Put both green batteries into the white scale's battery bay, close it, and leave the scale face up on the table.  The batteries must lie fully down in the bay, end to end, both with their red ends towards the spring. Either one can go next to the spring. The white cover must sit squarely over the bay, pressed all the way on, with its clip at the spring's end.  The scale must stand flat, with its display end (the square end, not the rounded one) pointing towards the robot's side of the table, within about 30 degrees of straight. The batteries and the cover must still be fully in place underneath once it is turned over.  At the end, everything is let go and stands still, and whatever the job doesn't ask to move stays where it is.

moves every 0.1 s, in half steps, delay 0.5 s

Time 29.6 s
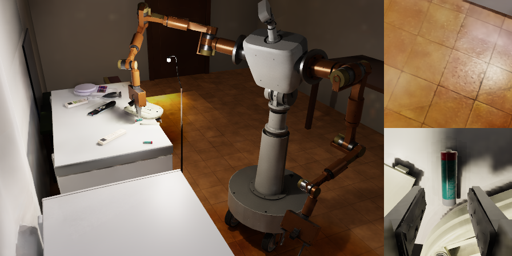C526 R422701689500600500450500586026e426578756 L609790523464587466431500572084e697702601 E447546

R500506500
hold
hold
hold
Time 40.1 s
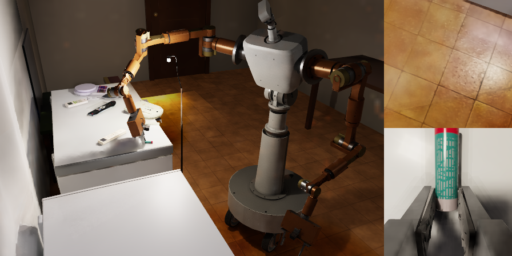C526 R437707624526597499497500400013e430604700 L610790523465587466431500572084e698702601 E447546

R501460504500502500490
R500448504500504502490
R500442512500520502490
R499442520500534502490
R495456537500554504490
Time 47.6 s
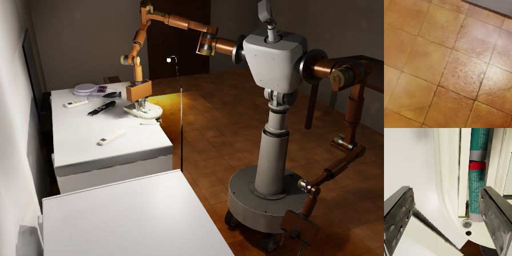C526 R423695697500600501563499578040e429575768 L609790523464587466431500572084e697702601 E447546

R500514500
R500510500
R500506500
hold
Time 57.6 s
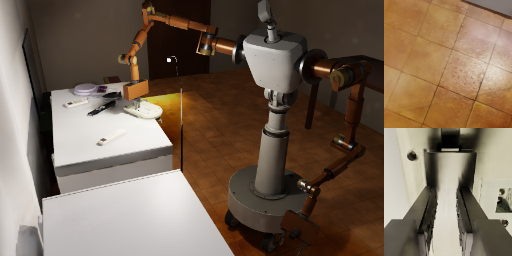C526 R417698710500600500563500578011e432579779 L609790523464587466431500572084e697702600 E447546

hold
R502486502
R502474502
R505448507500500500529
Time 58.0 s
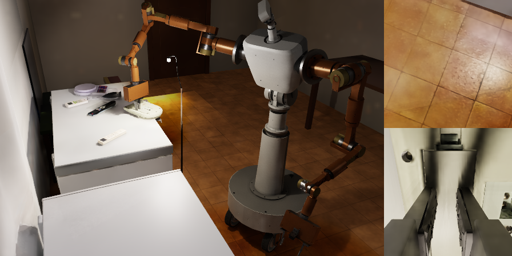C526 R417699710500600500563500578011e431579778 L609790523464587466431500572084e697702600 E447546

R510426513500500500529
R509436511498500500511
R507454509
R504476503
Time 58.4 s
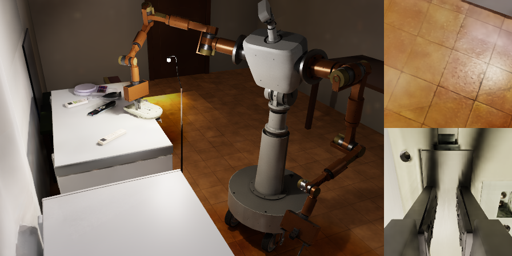C526 R417697710501600501563499578011e432579781 L609790523464587466431500572084e697702601 E447546

R500494500
hold
hold
hold
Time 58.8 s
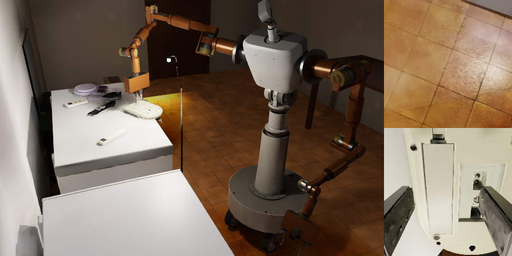C526 R419685712501600501563499578040e435580788 L609790523464587466431500572084e697702601 E447546

R515504510485494492516
R531508522472486483516
R542512531459484479500
R547516535451482478500
R550514532440484483500
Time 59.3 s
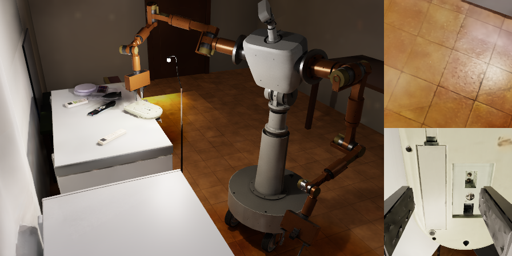C526 R419684713501600501563499578040e438584794 L609790523464587466431500572084e697702601 E447546

R552512528432488488500
R551506524429496499500
R547500520426502507500
R539498525428512519500e712680536
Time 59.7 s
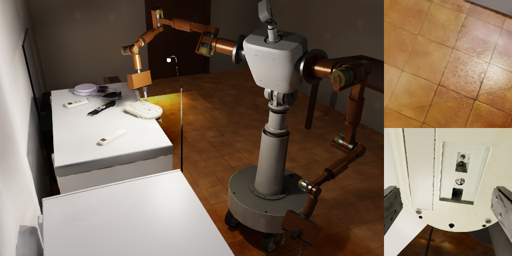C526 R428686717516595474551514585056e451598811 L610790523465587466430500572084e698702601 E447546

R531498526431522529500e725676498
R526504529442532535500
R520512534451540540500
R516526530461546543500
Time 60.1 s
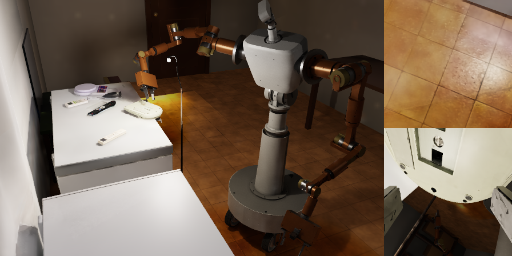C526 R438686722520570432545555570056e483628829 L609790523464587466431500572084e698702601 E447546

R513538525467550543500
R510552515477550539500
R509562509482548535500
R510560501487540528500
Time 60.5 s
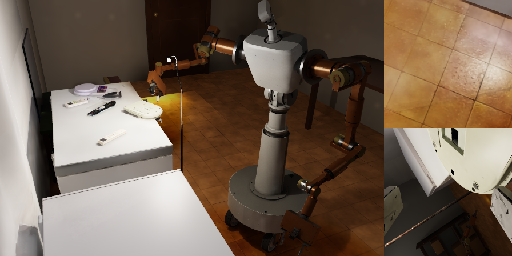C526 R443687729489536407534589530056e527659825 L609790523464587466431500572084e697702601 E447546

R511556493490534519500
R505532493493518509500
R502510498
hold
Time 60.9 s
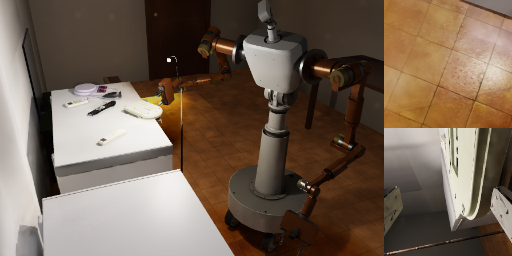C526 R445696733450509414509599506056e562678800 L609790523464587466431500572084e697702600 E447546

hold
hold
R495500493
R490498483
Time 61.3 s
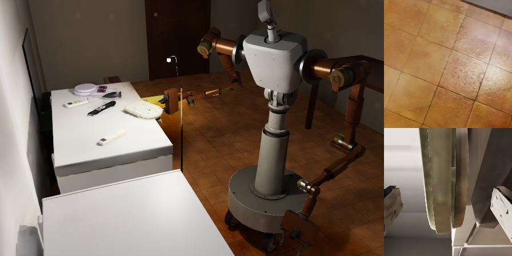C526 R446703732437500422501600500056e572684781 L609790523464587466431500572084e697702600 E447546

R483498474
R478498467502500502500e480504517
R473500463e477504521
R473500463
R481500474
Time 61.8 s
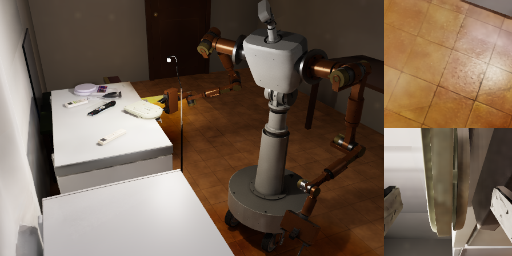C526 R445703731437500422501600500056e571684782 L609790523464587466431500572084e697702600 E447546

R488500483
R495500493500500500460e492498515
R498500498500500500460e496494517
R500502500500500500473
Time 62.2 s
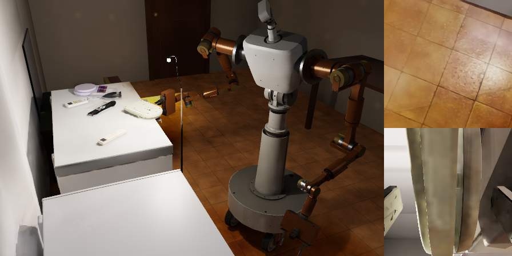C526 R440703724437501423500600501056e568686783 L609790523464587466431500572084e697702600 E447546

R500500500500500500475
R500500500500500500475
R500500500500500500475
hold
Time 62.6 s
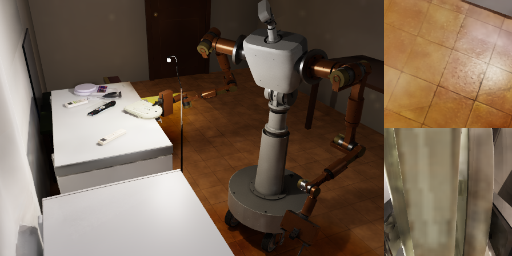C526 R438703721437501422501600501036e566687783 L609790523464587466431500572084e697702600 E447546

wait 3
R500496500
R500490500
R500478500504498503490
R498468500509498509490e496486531
R496452499517496522490e490486534
R494442497522494531490
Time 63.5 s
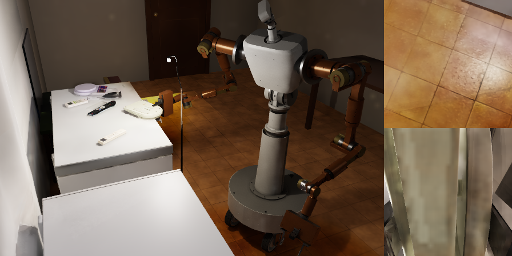C526 R438703721437501422501600501036e565686785 L609790523464587466431500572084e697702601 E447546

R489438489532490544490
R486436484539486555490
R477442481540482561490
R471450479539478566490
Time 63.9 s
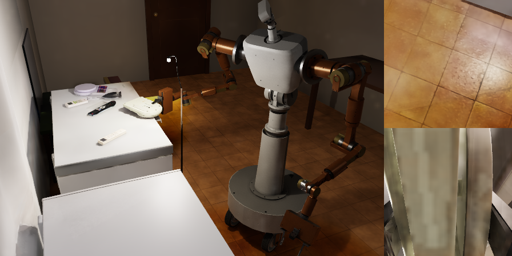C526 R438695721438501421489599510036e563685789 L609790523464587466431500572084e697702600 E447546

R464456474537474566490
R460462471535472566490
R458470469533470566490
R455476467533470566490
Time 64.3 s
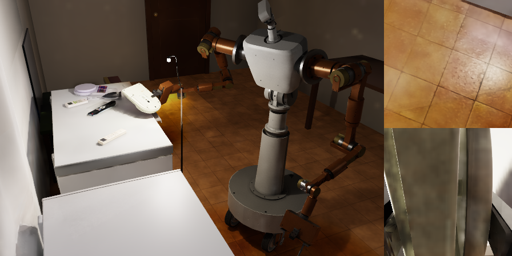C526 R435684718446501416454584530036e555686794 L609790523464587466431500572084e697702600 E447546

R455484465531468569490
R455488465529466567490
R453494466527468567490
R455494465525468569490e380490477
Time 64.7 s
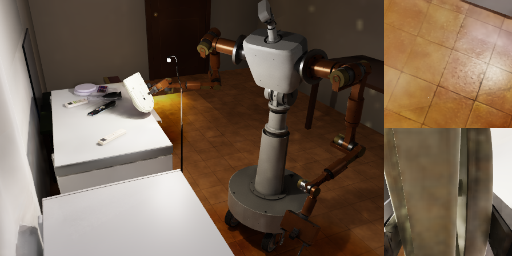C526 R426677712467503406412534532036e530689797 L609790523464587466431500572084e697702600 E447546

R455500467523468570490e391488472
R456504469521470570490
R458514471519472572490
R462520473517474572490
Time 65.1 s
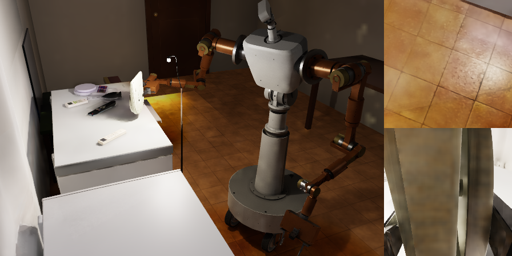C526 R418676706485511402402486513036e508688797 L609790523464587466431500572084e697702600 E447546

R469528478515476573490
R471532481513476573490
R480538484510478563490
R486542488507482554490
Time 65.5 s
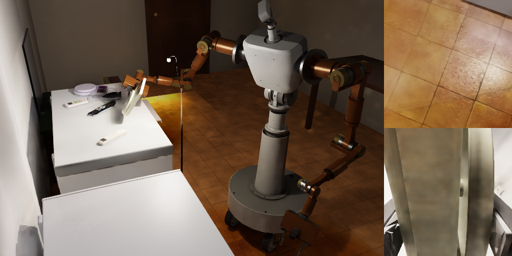C526 R408679699500525403428432483036e487685792 L609790523464587466431500572084e697702600 E447546

R491542493503486538490
R494538497501490526490e505516477
R498530498500496514490e507516479
R500524498
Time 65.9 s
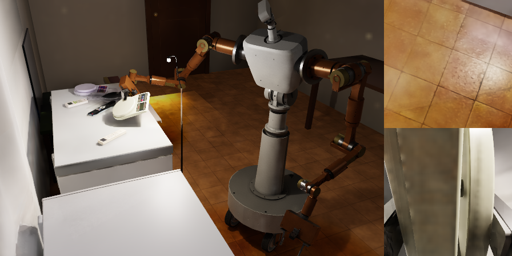C526 R403685695502533406470410468035e480684788 L609790523464587466431500572084e697702600 E447546

R500516500
R500508500
hold
hold
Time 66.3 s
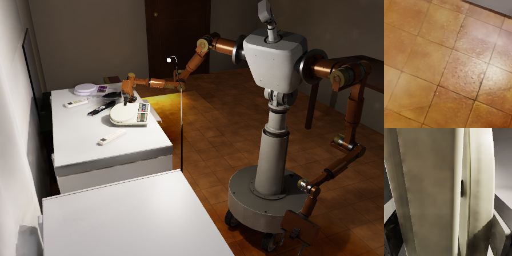C526 R402692695502535406494407465035e479686785 L609790523464587466431500572084e697702601 E447546

hold
hold
R498506500504500499540
R498510502508500501540
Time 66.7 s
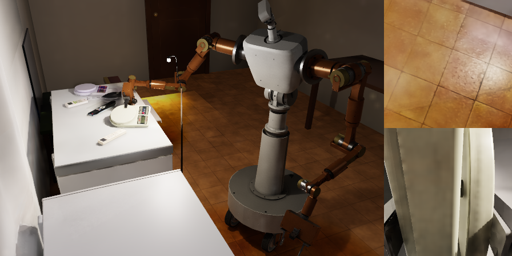C526 R402694695502535406494406465036e480687784 L609790523464587466431500572084e697702601 E447546

R499512504508500501536
R500512502508500499511
R500514502508500499500
R500512502508498501500
R501508504
R499502506
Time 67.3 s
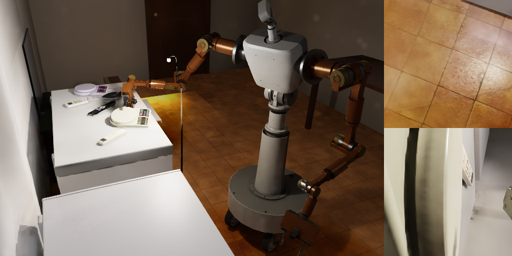C526 R402696694502539408494408461082e480686785 L609790523464587466431500572084e697702601 E447546

R498502516
R499504524
R501502536
R500500544
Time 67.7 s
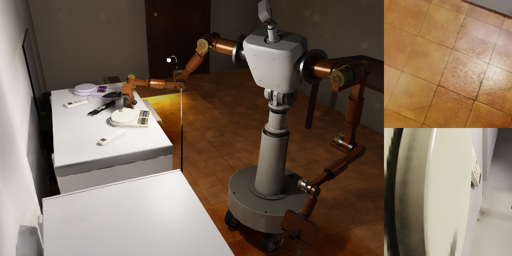C526 R401697695502542409495410458084e479685786 L609790523464587466431500572084e697702601 E447546

R500484550
R501468554
R501448558
R501438560e498478529
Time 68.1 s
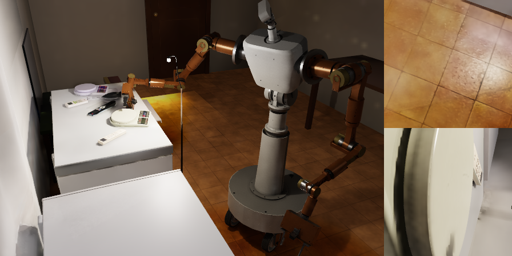C526 R401697699502542409494410458084e479684788 L609790523464587466431500572084e697702601 E447546

R500450546e496486515
R500466530
R500484514
R500498504
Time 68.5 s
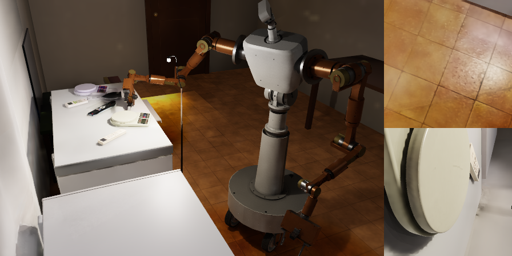C526 R401691710502542409494409458084e479681794 L610790523464587466431500572084e698702601 E447546

hold
hold
hold
hold
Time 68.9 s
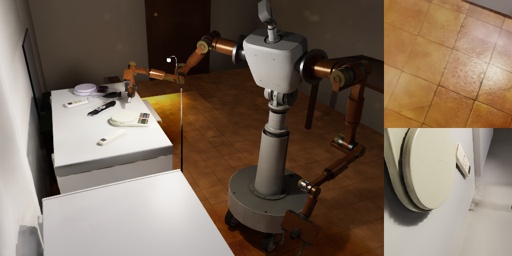C526 R401682717502542409495409458084e479678797 L609790523464587466431500572084e697702601 E447546

hold
hold
hold
hold
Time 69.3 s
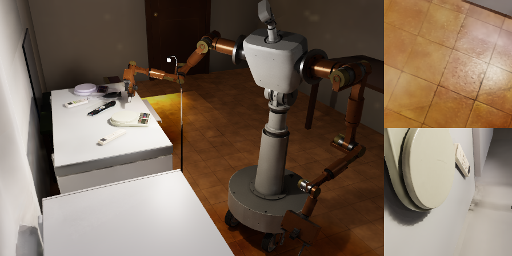C526 R401682717502542409495410458084e479677797 L609790523464587466431500572084e697702601 E447546

hold
hold
hold
hold
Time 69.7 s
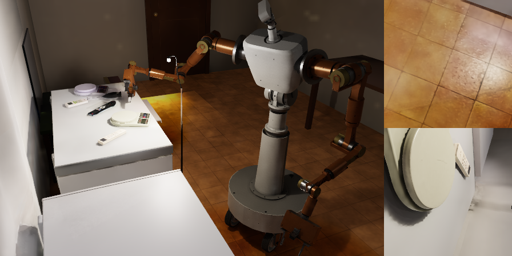C526 R401682717502542409495410458084e479677797 L609790523464587466431500572084e697702601 E447546

done
